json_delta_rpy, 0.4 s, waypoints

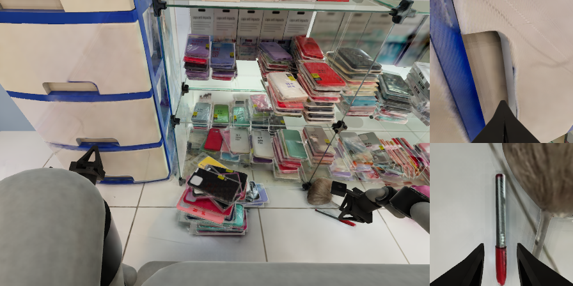R 430 -399 23, 13 26 -96, 89 -46 0, 32. L 541 443 213, 94 1 35, -34 -13 93, 0. Base. Camera 67 58 713, 72 -1 -70, 1 -100 2

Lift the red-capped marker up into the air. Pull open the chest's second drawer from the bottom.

{"right": {"position": {"x": 0.9, "y": -3.3, "z": -1.3}, "rotation": {"roll": -0.6, "pitch": -0.1, "yaw": 0.4}, "grip": 0.35}, "left": {"position": {"x": 0.0, "y": 1.1, "z": -1.9}, "rotation": {"roll": 0.1, "pitch": 0.1, "yaw": -0.1}}, "base": {"forward": -0.2, "left": 0.1, "turn_left": 0.0}}
